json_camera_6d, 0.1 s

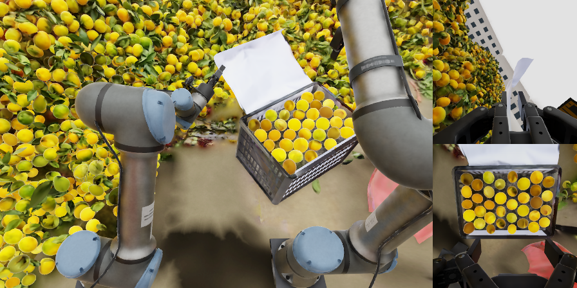R 401 -285 806, -2 58 81, 85 -43 32, 87. L 23 -331 1124, 54 -80 27, 30 -12 -95, 18. Camera 1125, 2 -57 -82
{"right": {"position": [0.401, -0.285, 0.806], "rotation": [-0.533, -0.694, 0.483, 0.846, -0.426, 0.321], "gripper": 0.087}, "left": {"position": [0.023, -0.331, 1.124], "rotation": [-0.790, -0.587, -0.176, 0.298, -0.118, -0.947], "gripper": 0.018}}

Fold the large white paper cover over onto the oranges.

{"right": {"position": [0.401, -0.285, 0.806], "rotation": [-0.533, -0.695, 0.484, 0.846, -0.426, 0.321], "gripper": 0.087}, "left": {"position": [0.038, -0.336, 1.078], "rotation": [-0.724, -0.602, -0.336, 0.379, 0.060, -0.923], "gripper": 0.018}}
